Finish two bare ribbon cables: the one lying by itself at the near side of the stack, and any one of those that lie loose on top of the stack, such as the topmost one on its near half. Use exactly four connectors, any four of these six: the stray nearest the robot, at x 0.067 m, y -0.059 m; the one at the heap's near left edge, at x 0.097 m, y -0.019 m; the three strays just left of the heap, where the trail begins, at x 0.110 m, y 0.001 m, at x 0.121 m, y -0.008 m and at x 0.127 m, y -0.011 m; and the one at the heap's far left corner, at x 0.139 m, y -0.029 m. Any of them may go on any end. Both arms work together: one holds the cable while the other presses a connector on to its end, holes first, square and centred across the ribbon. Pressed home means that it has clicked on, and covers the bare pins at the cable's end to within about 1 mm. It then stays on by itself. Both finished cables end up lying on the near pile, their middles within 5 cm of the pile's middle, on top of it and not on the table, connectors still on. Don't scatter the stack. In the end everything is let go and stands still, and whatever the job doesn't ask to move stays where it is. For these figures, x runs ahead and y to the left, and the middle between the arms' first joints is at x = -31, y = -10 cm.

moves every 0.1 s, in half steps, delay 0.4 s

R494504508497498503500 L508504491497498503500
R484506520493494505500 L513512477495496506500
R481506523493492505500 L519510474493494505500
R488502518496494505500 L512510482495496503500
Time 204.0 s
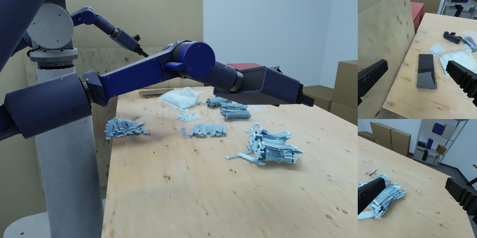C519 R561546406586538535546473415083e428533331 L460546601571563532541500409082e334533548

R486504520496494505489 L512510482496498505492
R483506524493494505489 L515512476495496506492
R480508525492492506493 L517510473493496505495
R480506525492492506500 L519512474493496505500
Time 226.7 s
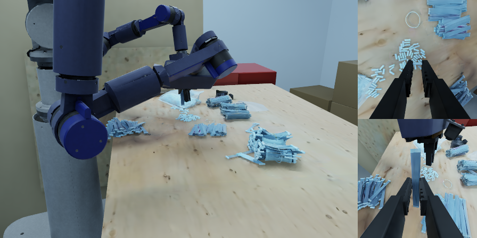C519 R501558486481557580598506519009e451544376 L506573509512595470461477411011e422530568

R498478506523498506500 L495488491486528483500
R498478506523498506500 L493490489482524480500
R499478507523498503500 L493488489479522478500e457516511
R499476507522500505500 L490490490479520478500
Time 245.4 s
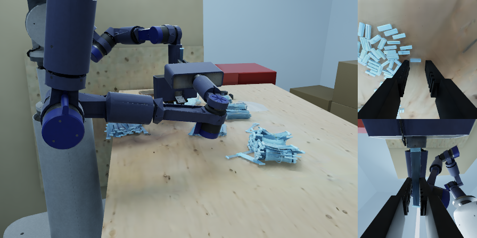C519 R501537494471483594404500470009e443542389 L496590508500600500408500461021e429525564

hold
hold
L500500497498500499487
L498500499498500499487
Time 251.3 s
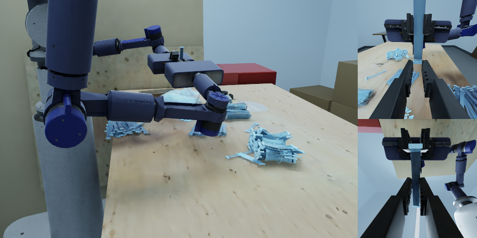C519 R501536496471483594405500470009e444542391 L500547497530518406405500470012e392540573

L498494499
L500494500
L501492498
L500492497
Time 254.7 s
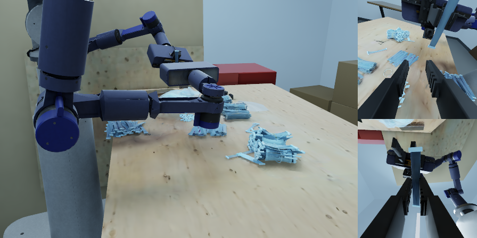C519 R496540494470500595405500470009e441542386 L499552505527546415410482461023e395536583

R484514494485500493500 L501510508509496508500
R484516494485500496500 L501510508511496509490
R482518493481500495500 L501514511513494513490
R479518491481500492500 L501514511514492511495e515498494
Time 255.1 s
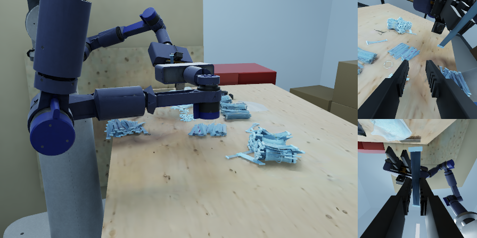C519 R492544493470514594405501469009e439543382 L499554507526555421413477456023e398535585

R484514494487500494500 L502510507511494509500e511500493
R484514494485500496500 L501510506510496510500
R481516492481500495500 L502512510511494512500
R479518491479498494500 L501514511514492511500
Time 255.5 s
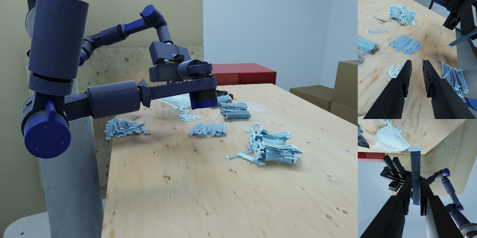C519 R488547492471527592405501469009e438543379 L499557510524564427418474449015e401534585

R484514494485498493500 L501510508511496509500
R485512496485500493500 L502510507511496509500
R482516493481500495500 L502512510512492510500
R479518491479498494500 L501516511514492511500
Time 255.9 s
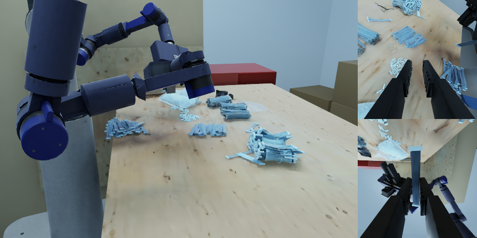C519 R485551490472539588405500469009e437543377 L499560511522571434422472444015e404533585

R484514494487500494500 L501512508511494509500
R485512496487500494500 L502512507512492507500
R481516492481500495500 L502516510514490509500
R478518492479500494500 L502516510514492509500
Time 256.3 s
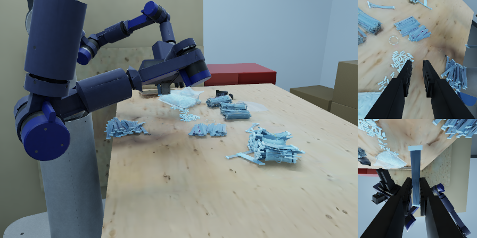C519 R481554489473552581405500468009e436542377 L499563513519579442428471437014e408532584

R485512496485498493500 L501512508509494508500
R485512496487498494500 L501512508511492509500
R482516493481500495500 L502516510515490510500
R479518491479500494500 L502516510515492510500
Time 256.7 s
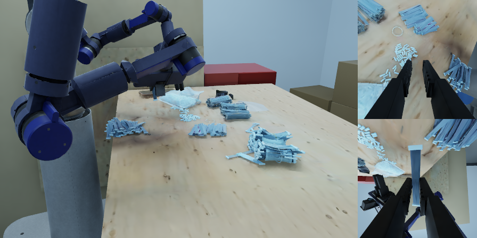C519 R477558487476564573405500468009e436542377 L500566515517585450434472430014e411531583

R485512493487500494500 L501512508511494506500
R484512494485500496500 L501512508511492506500
R482516493481500495500 L501518508514490509500
R479516494481498492500 L502518510515490510500
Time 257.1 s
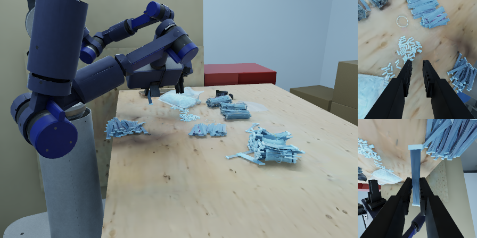C519 R474561485478573565405500468009e436542379 L500569517514590459440474424014e414530582

R484512494485498493500 L502512507511494506500
R485510496485500496500 L502512507511494506500
R482514493481500495500 L500518510513490506500
R478516492479500494500 L500520510516488506500e511500478
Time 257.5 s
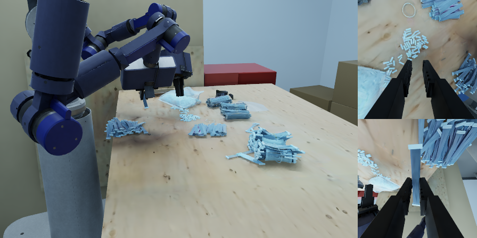C519 R470565484482582554406501467009e435541381 L500572519511594469447479418014e418529580

R485512496487500494500 L501514508512492505500
R487512494487498494500 L501514506511492506500
R481516492482500493500 L501518508515490507500
R479516494479500494500 L502520510515490507500
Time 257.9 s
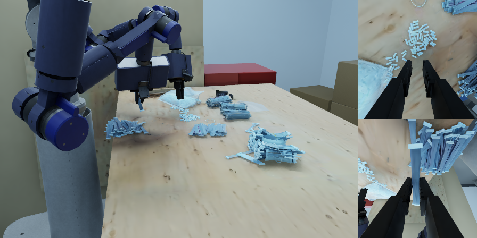C519 R466567482485589543406500467009e435541384 L500576521509597479454485413014e421528577

R484512494485500496500 L502514507512492505500
R485510496487500494500 L501514508512492505500
R482514493482498493500 L501516508513490506500
R482514493481498495500 L501516508513490506500
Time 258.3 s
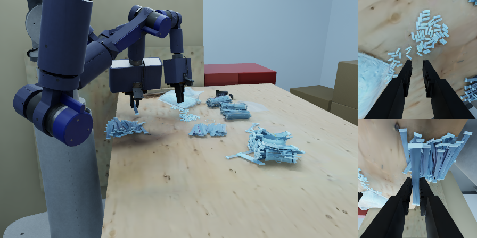C519 R462571481489594531406500467009e435540387 L500580523505599488461491409014e423528573

R485512493484500494500e488492521 L502514507512492505500
R485510496487500494500e488492518 L499510504506496502500
R485510496488500495500 L497506500
R488510495488500495500 L497506500
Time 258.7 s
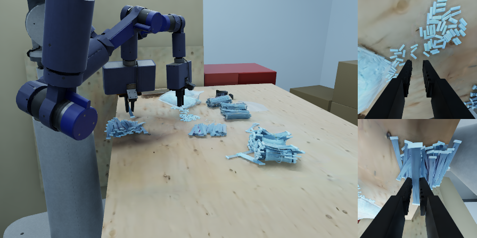C519 R459574479492598520406500466009e434539391 L500583524501600497466497406014e426527571

R490508497490500497500 L497504500
R491506498491500498500 L497504500
R490508497491500498500 L497504500
R493506496493500496500
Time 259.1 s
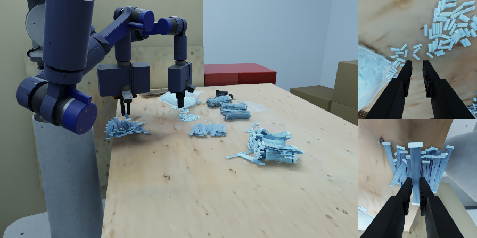C519 R456576478496599511406500466009e433538394 L501584524501600500468500405014e427526569

R496506499 L500502500
R497508500 L500502500
R498508499497500500500 L500502500
R498506499 L497502500
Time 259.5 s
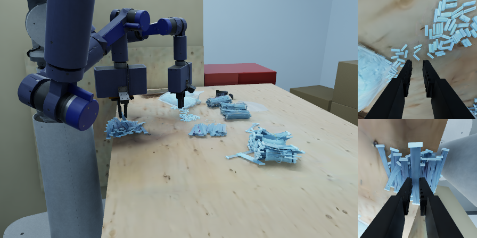C519 R454577477498600505406500466009e433537396 L500584525501600500468500405014e427526569

R498506499 L497502500
R498506499498500499500
R498508499 L500502500
R497506500498500499500 L500502500
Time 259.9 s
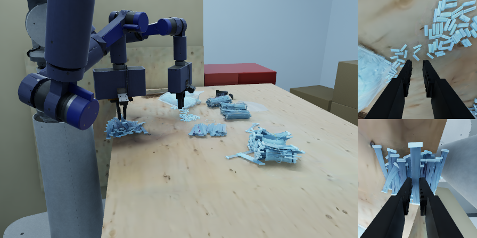C519 R454579477498600503406499466009e433537396 L500585525501600500468500405014e426526569

R498506499 L500502500
R498506499497500500500 L498502499
R498506499
R497506500498500499500 L500502500
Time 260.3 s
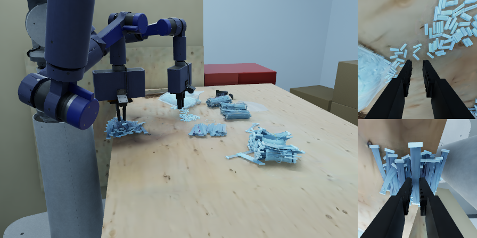C519 R454580477499600502406500466009e433537396 L500585525501600500468500405014e426527569

R497506500497500497500 L500502500
R500506500
hold
hold
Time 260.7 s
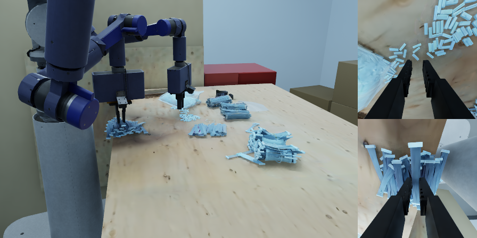C519 R453582476499600500406499465009e433537397 L500585524501600500468500405014e426527569

hold
hold
L496502502
R500502500 L495504503
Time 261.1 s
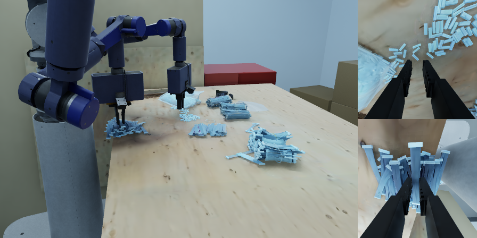C519 R453582476500600499406499465009e433537397 L500585525501600500468500405014e426527570

L495504503
R500502500 L495502503500502500500
L496502502
R500502500 L496502502
R500504500 L495502503
L495502503
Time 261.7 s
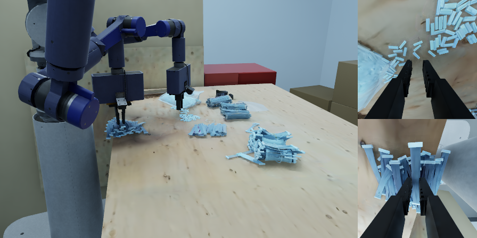C519 R453582476500600499406500465009e433537397 L499586525501600500468500405014e425527570

L495502503500502500500
R500502500 L496502502
R500504500 L497504503
R500504500 L499506502
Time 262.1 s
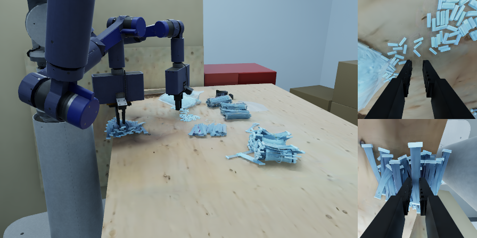C519 R453583477500600499406500465009e433537397 L498586526501600500468500405014e424528571

R498504499 L500506500
L500504500
R500504500 L500506500
R500504500 L500506500
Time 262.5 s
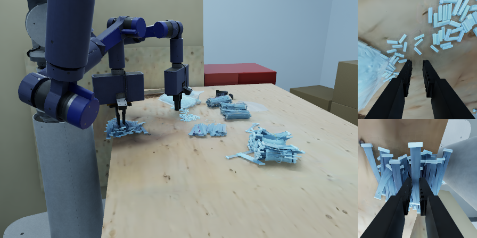C519 R453583477500600499406500466009e433537397 L498587526501600500467500406014e423528571

R500504500 L500506500
R500500500 L500500500
R500500500 L500500500
hold
